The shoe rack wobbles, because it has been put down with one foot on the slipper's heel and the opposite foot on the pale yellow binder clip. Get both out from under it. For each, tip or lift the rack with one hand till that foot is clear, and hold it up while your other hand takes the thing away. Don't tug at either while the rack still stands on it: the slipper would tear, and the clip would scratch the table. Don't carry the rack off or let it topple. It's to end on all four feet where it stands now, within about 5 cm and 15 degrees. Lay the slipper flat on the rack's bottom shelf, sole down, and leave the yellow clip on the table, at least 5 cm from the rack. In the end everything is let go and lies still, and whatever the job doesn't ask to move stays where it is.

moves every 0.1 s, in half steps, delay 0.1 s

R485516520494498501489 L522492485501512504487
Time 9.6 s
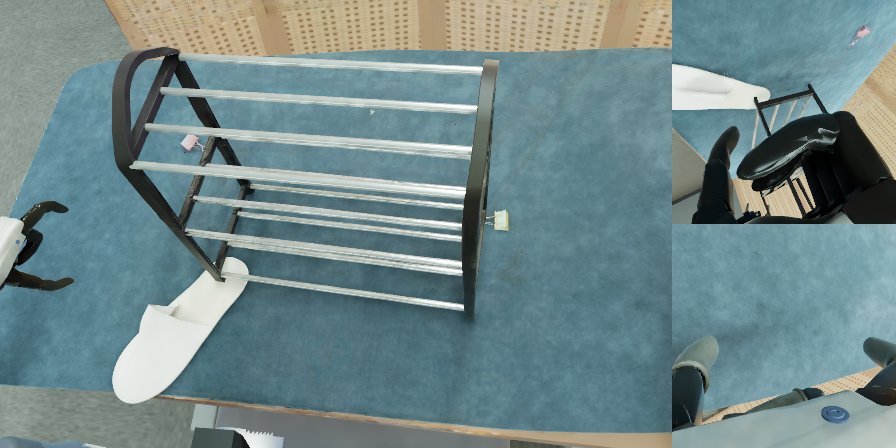C559 R585668320490584553525451583100e576602240 L373676355559571539496454589094e341607282

R467532539488494502489 L547486472503522508487
R461530544488492502495 L547484472503524508495
R463530543488494502495 L547484472503524506488
R460534546486494502494 L550482469503526508487
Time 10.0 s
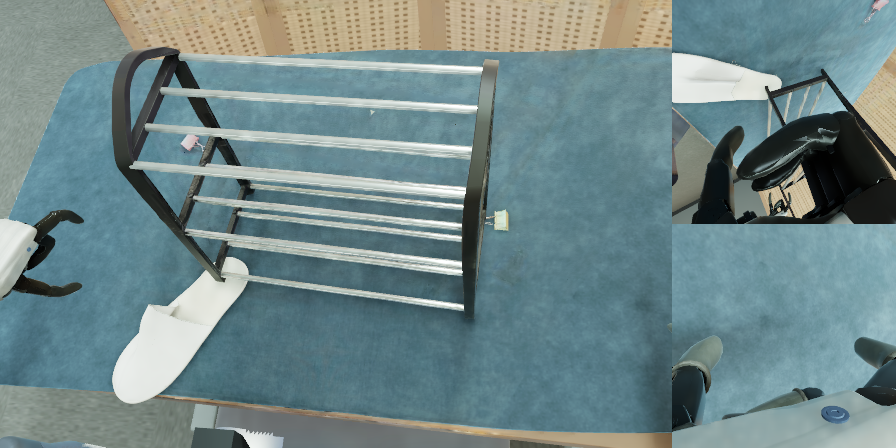C559 R579674326489588546522457588090e577603245 L381674350561573532510453588080e341605282

R461532542488492504500 L549482471503524508495
R463530543488492504495 L547482472503524508488
R464534547486494500495 L550482467503526510487
R463530543488494502500 L546484470503522508495
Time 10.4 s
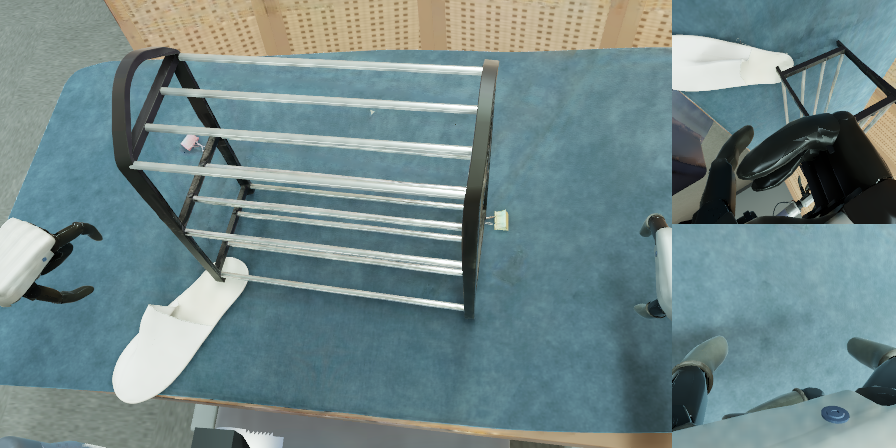C559 R572681334486592536518466592082e577604252 L391671344561576523528453584061e342600284

R461532542488494504495 L549486473503522506491
R462536545486494502494 L555486472501524506490
R461530544488494502500 L551488477501520506500
R463528541490494501495 L555492487501516506500
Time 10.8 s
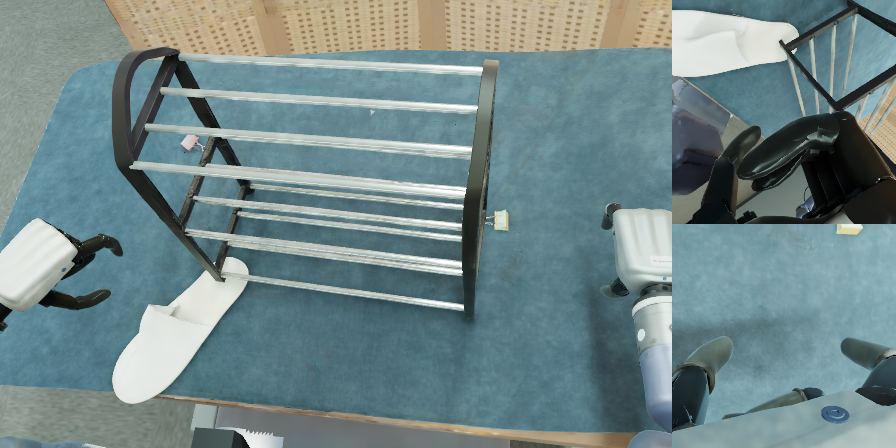C559 R565688343484595527514475596076e577606260 L401668339561578515542453577048e343597286

R461534544488492502495 L565494491501514504500
R463532541488492502500 L564492493500514500500
R463530541488494502494 L564494499500512498500
R461532544486494502494 L571496503500510500500
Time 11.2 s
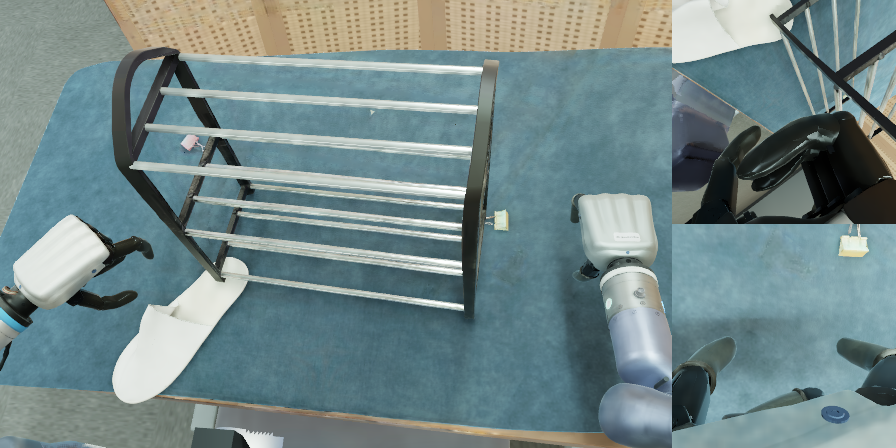C559 R559694351483597518510483598069e575608268 L413667337560580509551453572048e344595290

R459530544486494504500 L575494502500510500500
R463530543488494502495 L573494500500510498500
R461532544488494502495 L575496502498510498500
R461532542488494502500 L573496502498510498500
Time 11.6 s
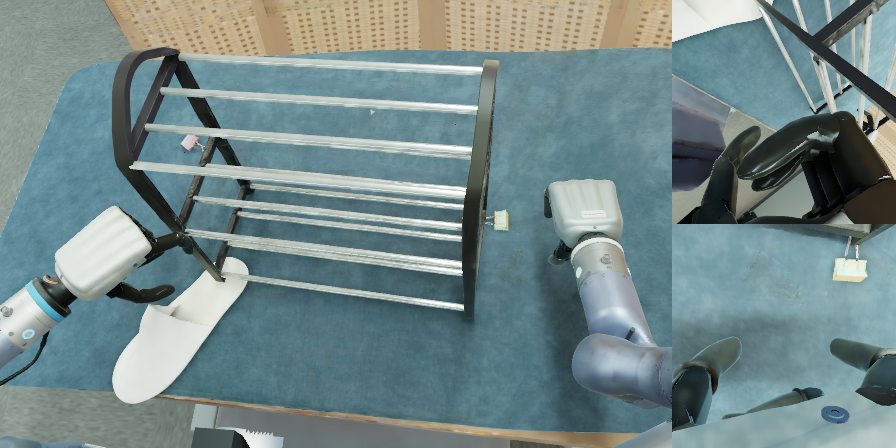C559 R552701359482598508506493600061e571610278 L427666338560580506556453569048e346598295

R467530537490494501500 L569494501500510498500
R472528532494496501500 L563496500500508498500
R477524525496498501500 L554496499498506498500
R480518519496498503500 L540496499498506498500
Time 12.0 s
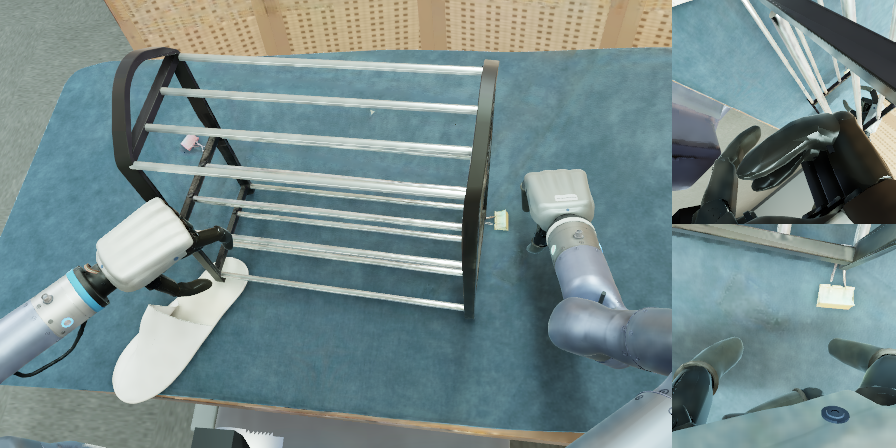C559 R546707366481598502503498600060e567613285 L440665338561580503559453565048e349601300

R486518516 L530498500
R488518516 L522498501
R488516514 L520498499500502500500
R490510513 L516498498
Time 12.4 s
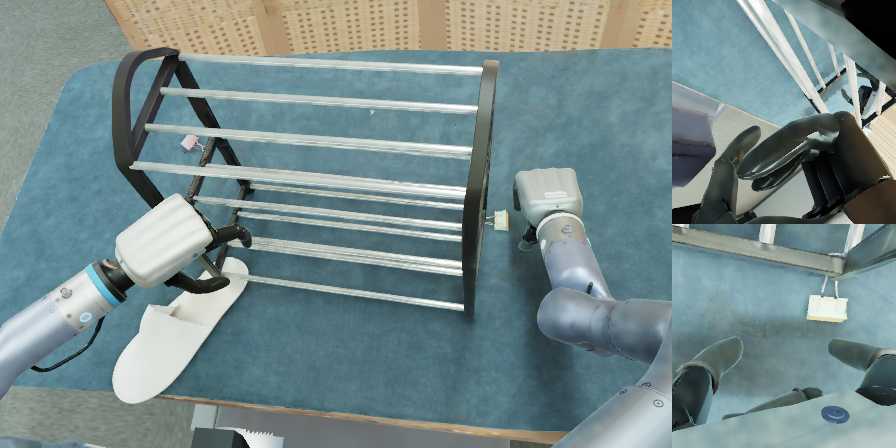C559 R544710369481598501503500600060e564616288 L445665338561579501561453564048e350603303

R489510512 L514498498498504500500
R491506509 L510498499
R491506507 L504500501
R493508511
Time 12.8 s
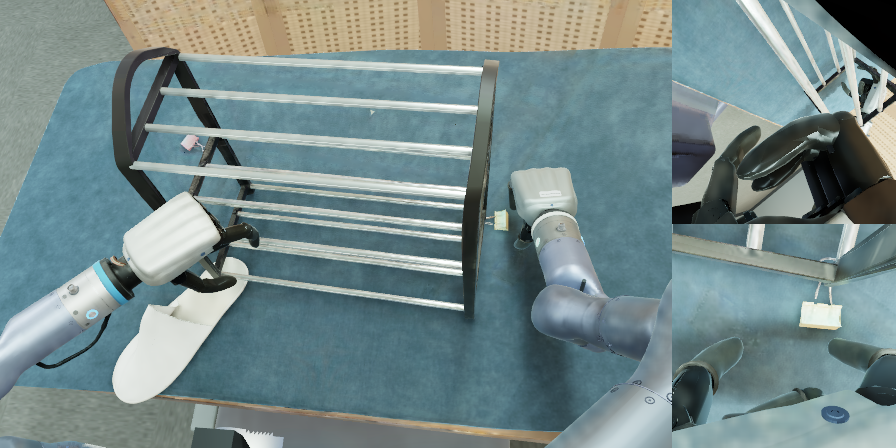C559 R543712371481598501503500600060e563618289 L447664338561579499562453563048e351603305

R491508509
R493504505
R494500503
R494498503
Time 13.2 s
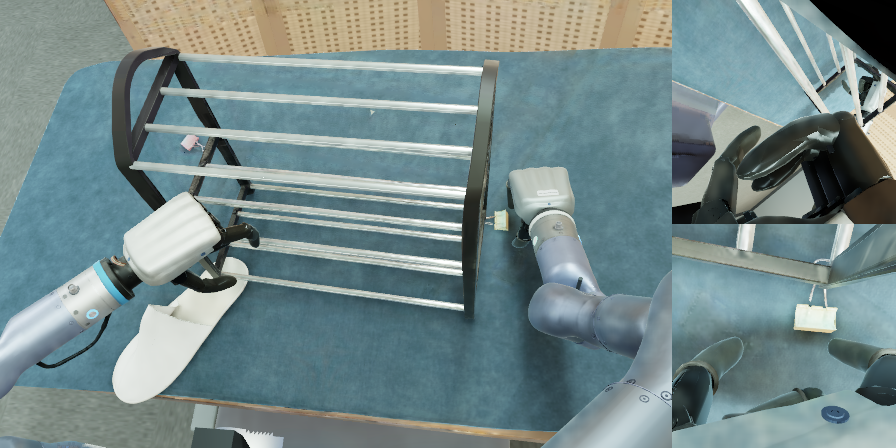C559 R543714372481598501503500600060e562620290 L447664338561580499562453563048e351603305

R494498503
R496500503
hold
hold
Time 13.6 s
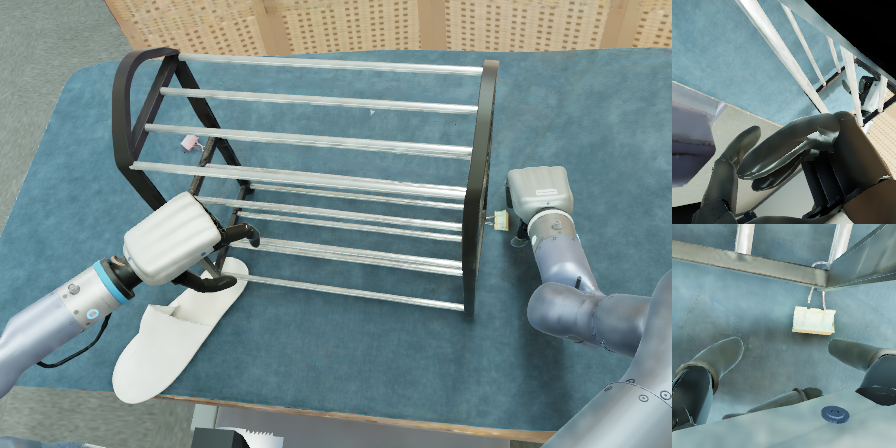C559 R542713373480598501503500600060e562620290 L447664338561580499562453563048e351603305

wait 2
L516498526500492500500
L531498550500484500500
L540494557498484498500
L540496557496484499500
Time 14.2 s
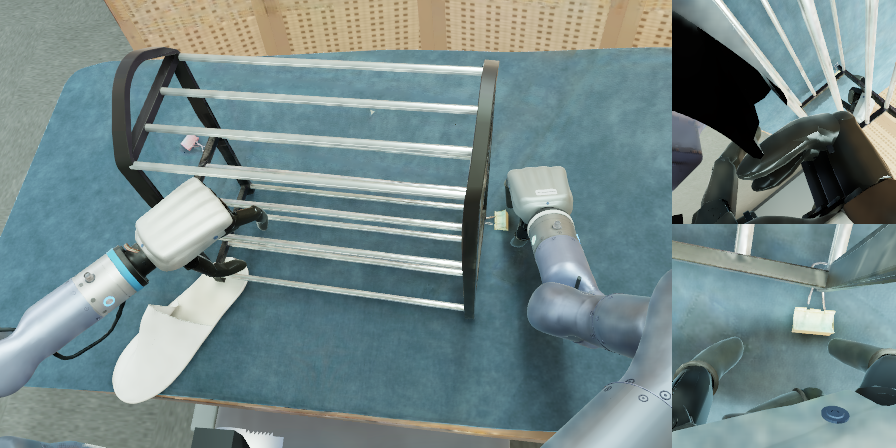C559 R542714373480598501502500600060e562620290 L451664345559580505558453567048e354606308

L540496561496484499500
L538498559496484499500
L537498562498484498500
L539498561500486498500
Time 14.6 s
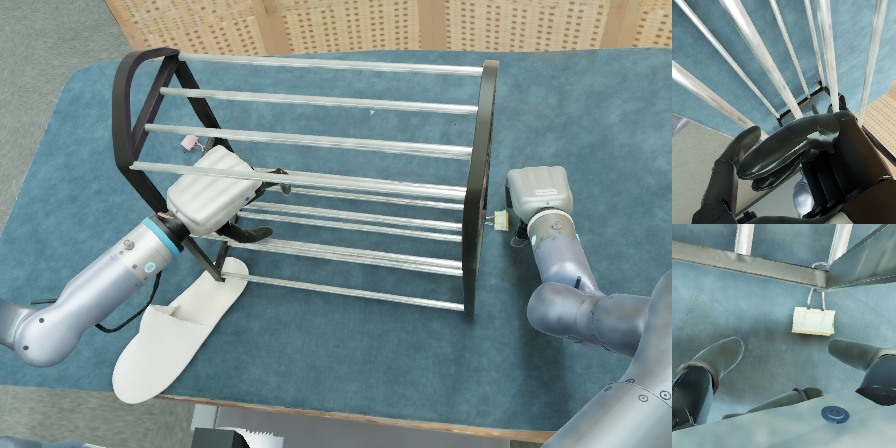C559 R542714373480598501502500600060e562620290 L458664358558581509550455574048e362610316

L536496556500488500500
L536498556498488500500
L537498562498488498500
L534498556500488498500
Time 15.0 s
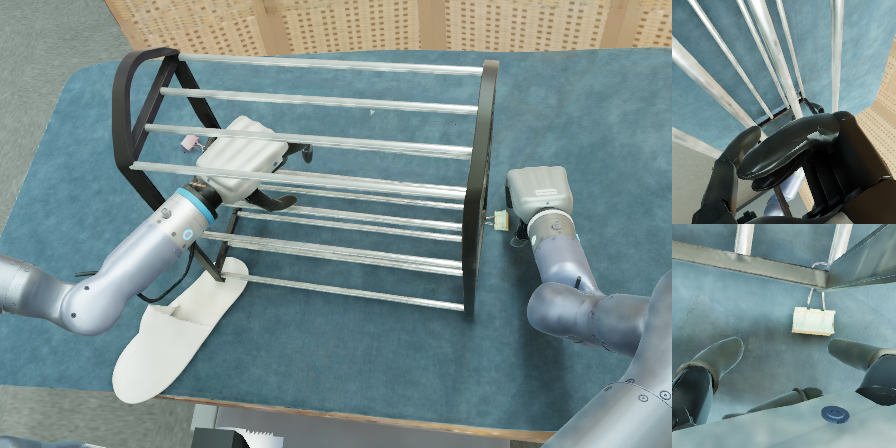C559 R542714373480598501502500600060e562620290 L466664370557581514543456579048e372613323

L528498547500490500500
L523500537500492500500
L518498532500494500500
L515500524498494500500
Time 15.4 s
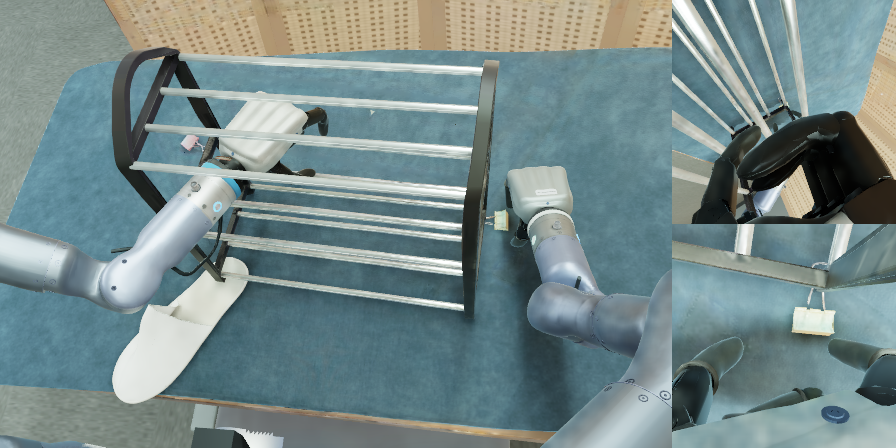C559 R542714373480598501502500600059e562620290 L471664379556581518538456581048e380614327

L513500520
L510500515
L508500513500498500500
L508500511
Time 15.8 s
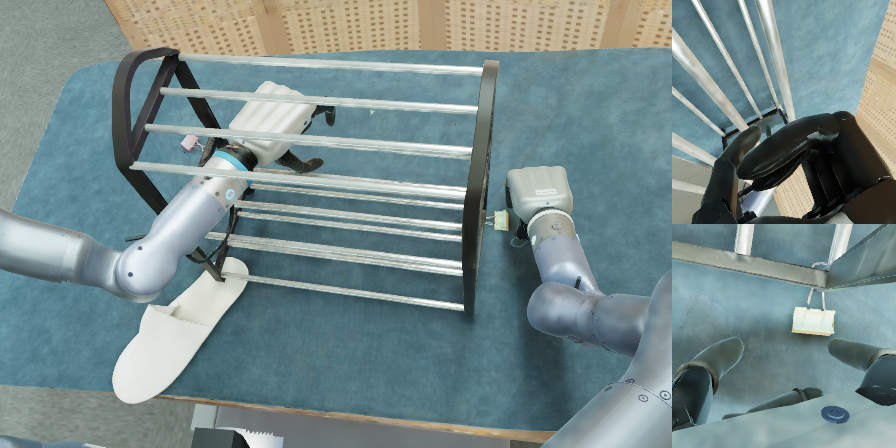C559 R542714373480598501502500600059e562620290 L473664383556581519536456583048e384613328

L508500511500496500500
L508500513
L508500511
L503500506
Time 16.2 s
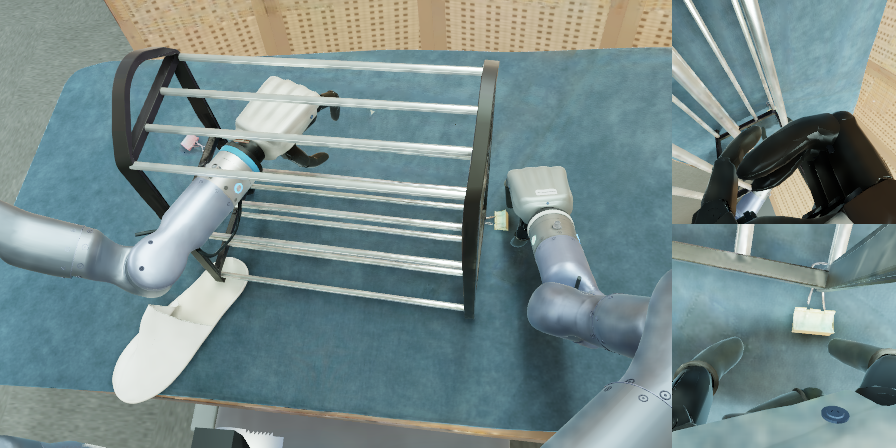C559 R542714373480598501502500600059e562620290 L475664386555581520534456583048e386614329

hold
hold
hold
R494504515500498500500 L504522503489498506500
R488510528 L509544505475498509500
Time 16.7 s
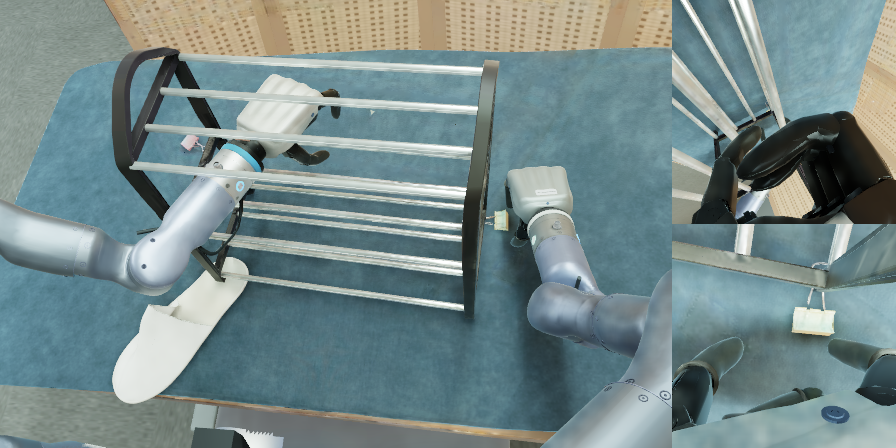C559 R542714373480598501502500600059e561620290 L475665386555582519534458584048e387613329

R482514529500496498500 L511548507473500510500
R483518522 L509540509477500509500
R491510511 L505522505487500506500
R495510505 L503512504493500505500
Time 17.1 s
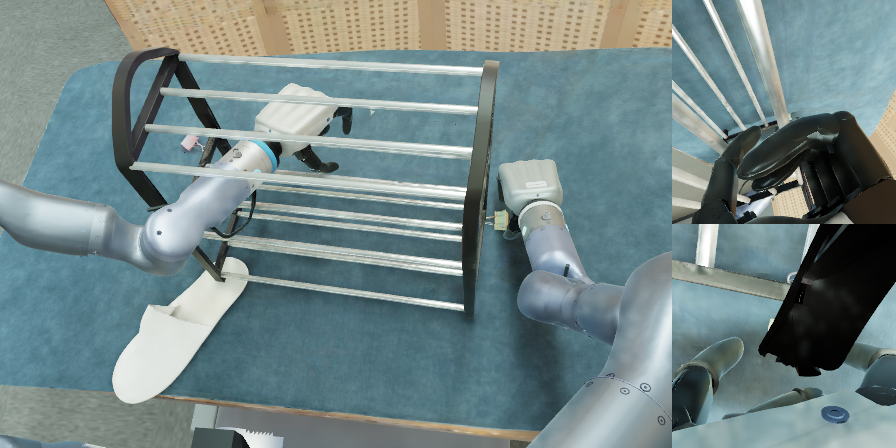C559 R540717378481598500501500600059e558624293 L478674387550587505536475590048e391610330

R497514504 L501514504493500505500
R494514501 L499508504494500503460
R496508501 L496502503498500502460
L495500505502500502483
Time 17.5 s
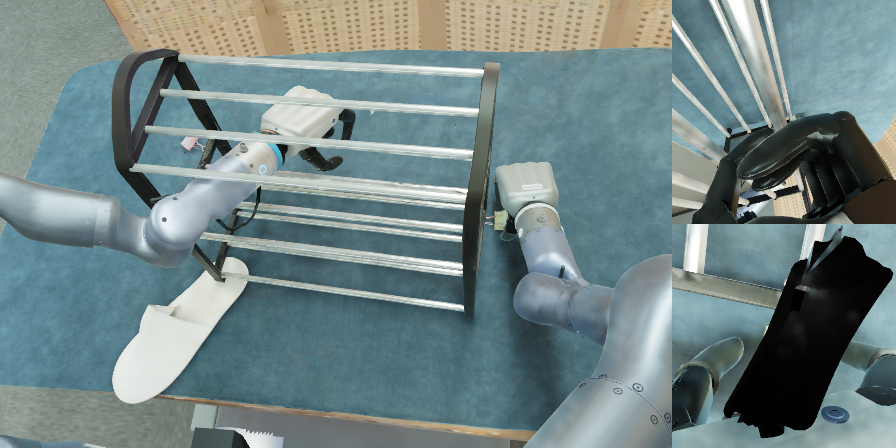C559 R539719378481598500501500600059e556626293 L478676387548588500537480591011e393608331

L496500503
L496492499504498499500
L495488495508498499500
L495486491510500499500
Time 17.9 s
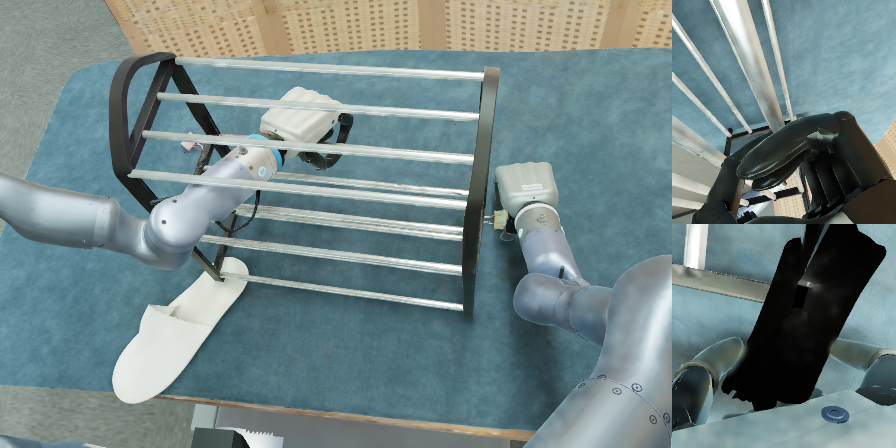C559 R539719379481598500501500600059e556626293 L478675386548588501537479591000e393608331

L495486491510500499500
L495488493508498497500
L496492497
L496492497506500499500
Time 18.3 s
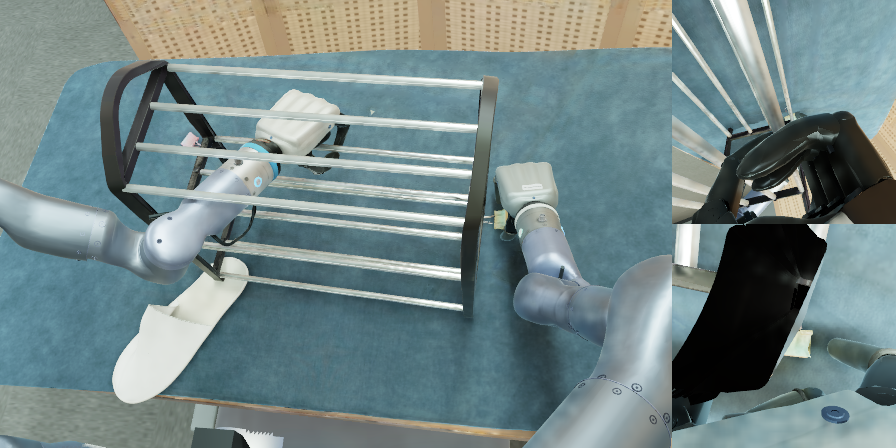C559 R539719379481598500501500600059e556626293 L478674384549587506536474589000e392610331

L495490493508500499500
L497490494506500499500
L498494498
L498496500
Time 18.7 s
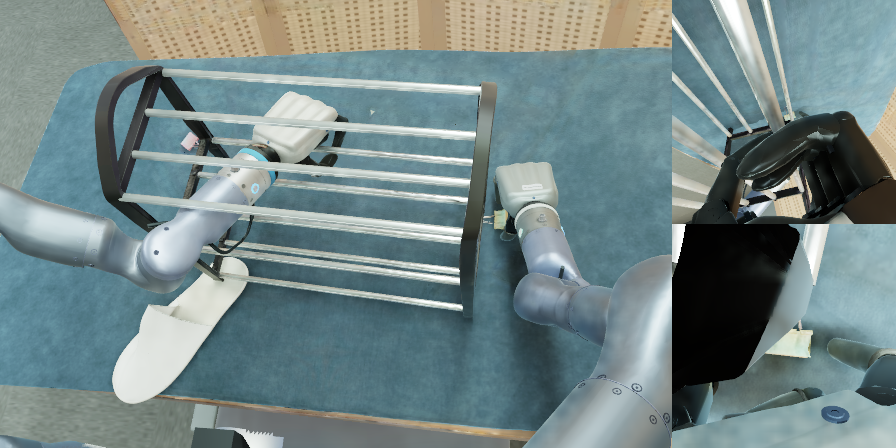C559 R539719379481598500501500600059e556626293 L477672383549587508536471589000e391610330

L498496502
L498496502
L498496502
L498496502
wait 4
R500502500
R500504500
R500506500
R500506500
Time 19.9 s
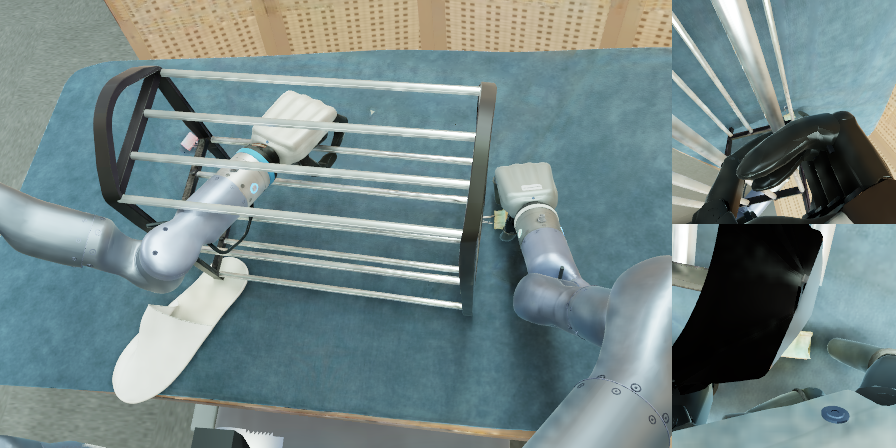C559 R539720379481598500501500600059e556626293 L477672383549587509536470588000e391610330

R500506498
R502506498
R500500500
hold
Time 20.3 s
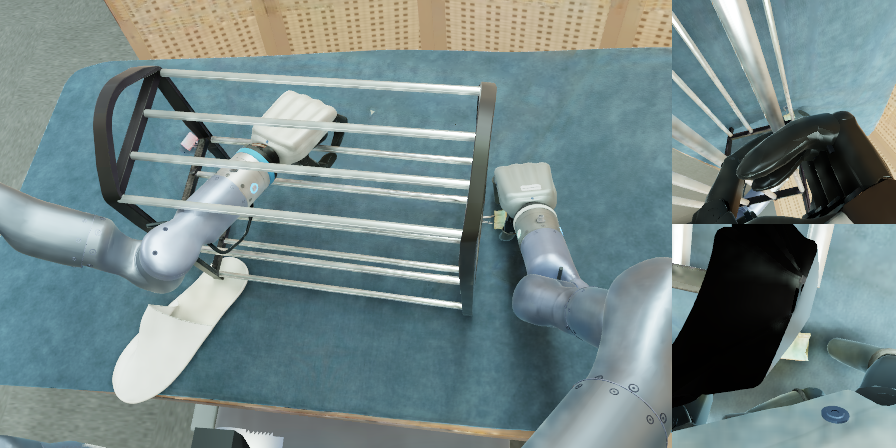C559 R539720379481598501501499600059e555627293 L477672383549587509536470588000e391610330

hold
hold
R500502500500500500460
R500500500500500500460
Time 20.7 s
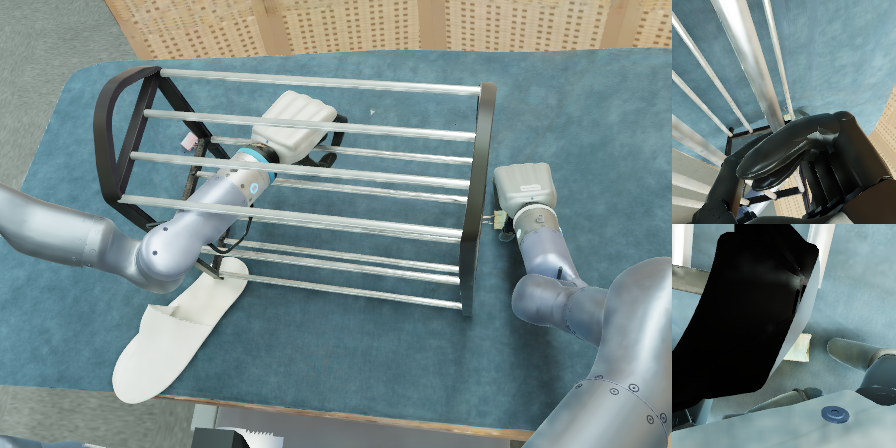C559 R539720379481598500501500600047e555627293 L477672383549587509536470588000e391610330

R502500502500500500468
R500500500500500500471
R500500500502500500471
R500500500502500500471
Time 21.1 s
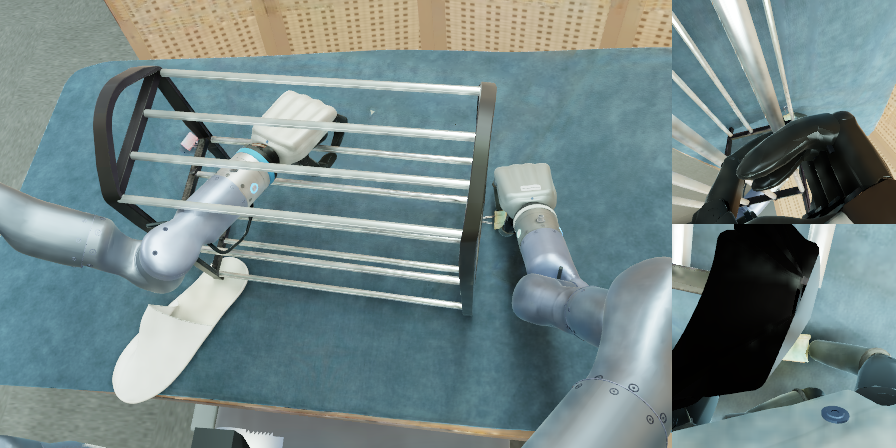C559 R539720379481598500501500600034e555627293 L477672383549587509536470588000e391610330

hold
hold
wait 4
R522498485
R544496468500498500490
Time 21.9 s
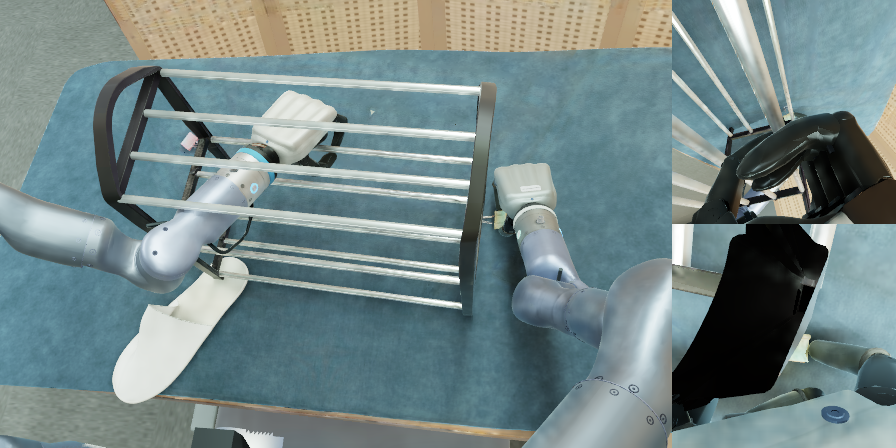C559 R539720378481598501500499600034e556627292 L477672383549587509536470588000e391610330

R561492456500494498490
R558490450500492498490
R541494458497492496490
R539496458499492496490 L501504504498500500500
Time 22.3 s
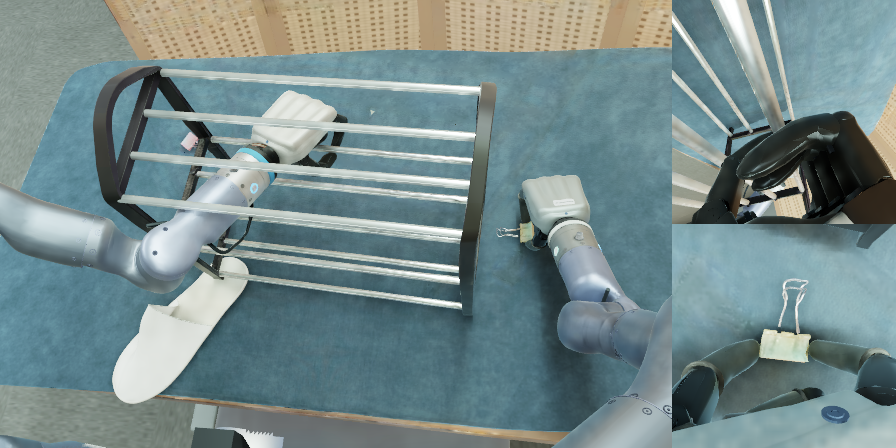C559 R549719370480598500497499600034e563624286 L477672383549587509536470588000e391610330

R537496459500490500490 L501506508496500501500
R543498458500492498490 L503508510494500501500
R525498478499494494490 L503506504
R518502483 L505506505496500501500
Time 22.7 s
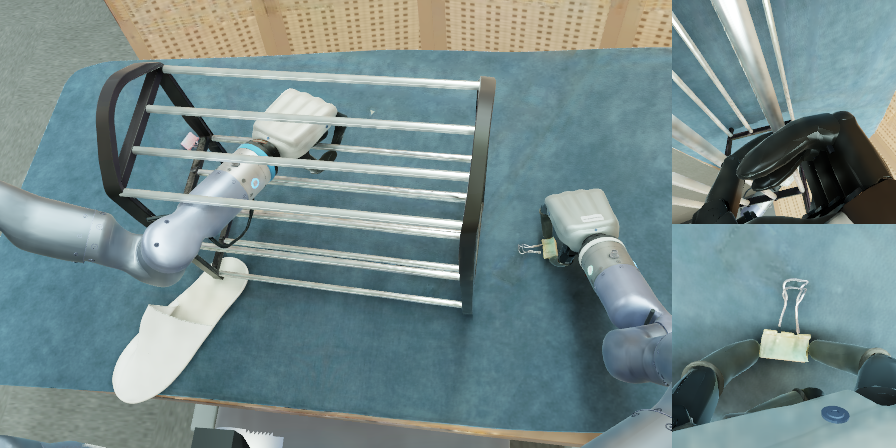C559 R556718363480598499492499600034e567622281 L477673384549587507536472589000e391610330

R518506481500496500490 L505510507494500501500
R526508480 L505510509492500501500
R518506487 L505508505494500501500
R505506491 L505508505494500501500
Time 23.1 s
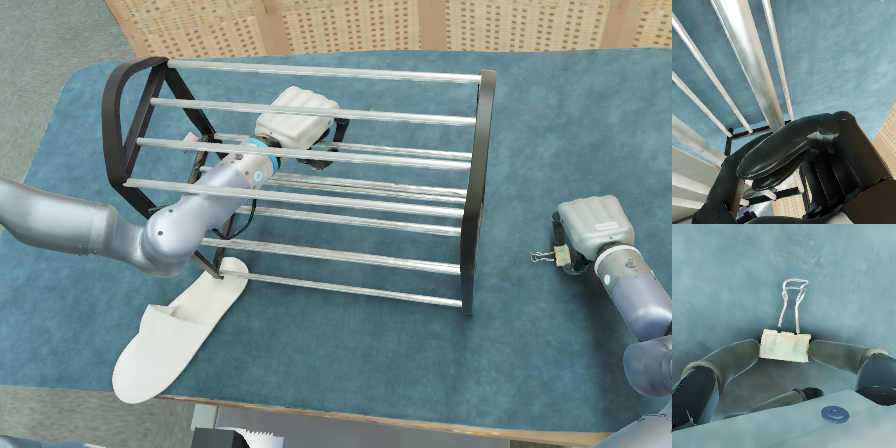C559 R560719360481598499491499600034e568622280 L477674386548588504536476590000e392609331

R505506495 L505510507492502501500
R507506495 L505512509492502501500
R505504495 L503510506
R502502498500500500525 L504510503494500501514
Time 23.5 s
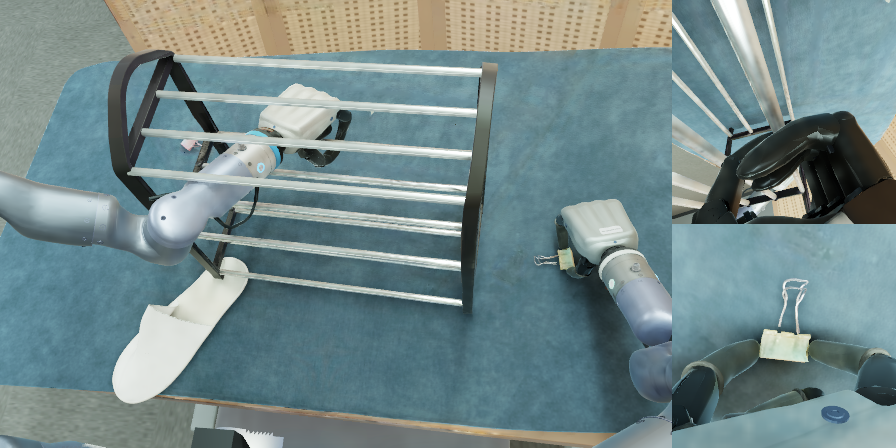C559 R561720359481598499490499600034e568623279 L478676388547588501536479591000e393608331

R500502500500500500525 L505512505492500501514
R500502500500500500521 L504510503494502501510
R498500498500498500506 L504508497496502501532
L503508494496500501531
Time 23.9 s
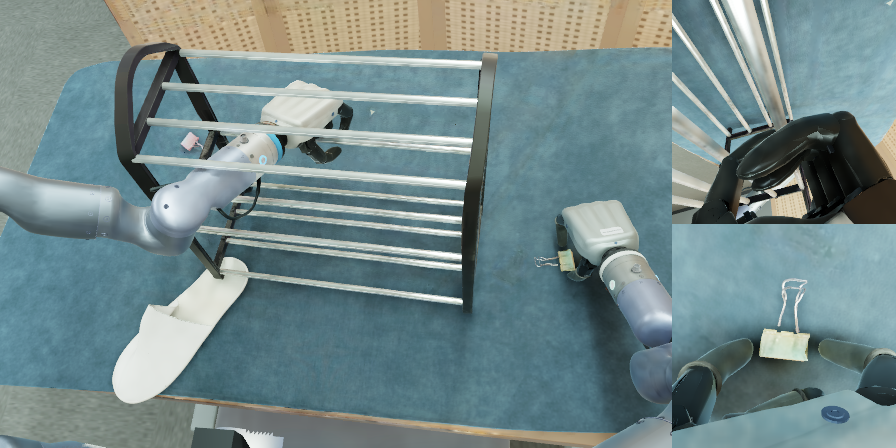C559 R561720358481598499490499600046e568623279 L478676390547588499536482591015e394607331

L501508496498500500517
L501508496498502502505
L499508496
L501508494
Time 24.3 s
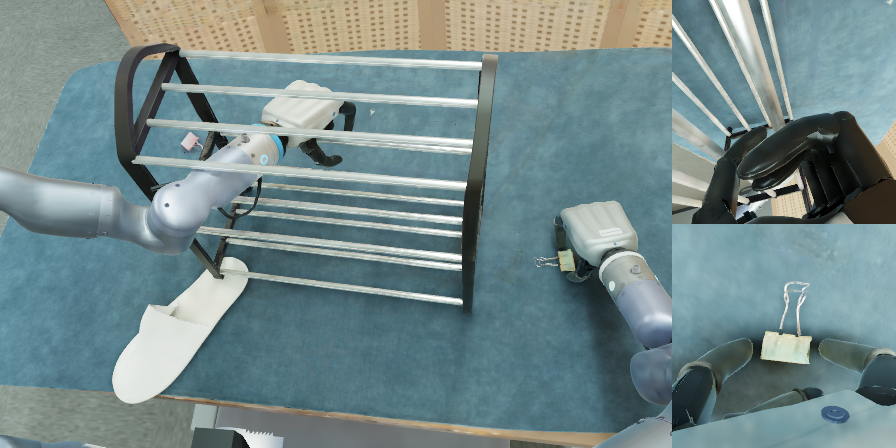C559 R561720358481598499490499599047e568623279 L478677390547588498536482591035e394607331

hold
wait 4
R500480500 L492476499515498494500
R500460500 L486452498529498488500
R489464477504498501500 L483454492527500488500
